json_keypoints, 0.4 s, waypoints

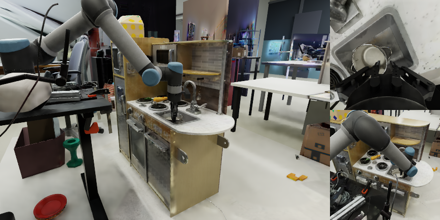R 686 -249 76, 5 13 -99, -42 -90 -14, 32. Camera 150 -1117 437, 46 84 -30, 87 -48 0
{"arm": {"points": [679.3, -264.6, 194.9, 696.5, -226.1, 79.6, 674.8, -272.8, 72.4]}}

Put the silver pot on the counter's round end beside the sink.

{"arm": {"points": [679.6, -265.0, 172.7, 697.0, -226.7, 57.4, 675.3, -273.3, 50.3]}}
